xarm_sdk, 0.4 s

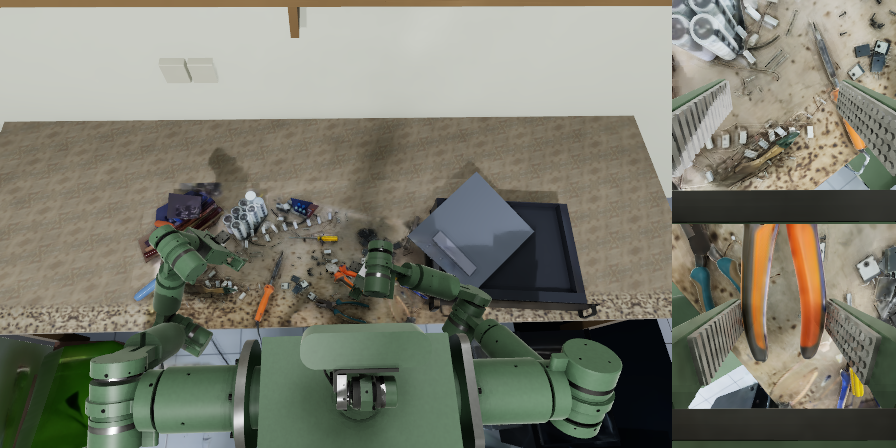R 308 -63 96, 2 4 -100, 84 -54 0, 61. L 385 310 180, 23 -20 -95, -65 -76 1, 78. Camera -2 45 1283, 39 -3 -92, -2 -100 2
right.set_servo_cartesian([307.7, -63.3, 96.3, -179.8, -2.9, 57.6])
right.set_gripper_position(611)
left.set_servo_cartesian([384.9, 310.3, 179.8, 179.7, -17.6, -40.3])
left.set_gripper_position(778)

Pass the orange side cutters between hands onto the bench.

right.set_servo_cartesian([321.4, -34.3, 107.7, -179.9, -2.8, 65.3])
right.set_gripper_position(208)
left.set_servo_cartesian([379.6, 210.9, 170.8, 179.7, -18.4, -72.0])
left.set_gripper_position(679)
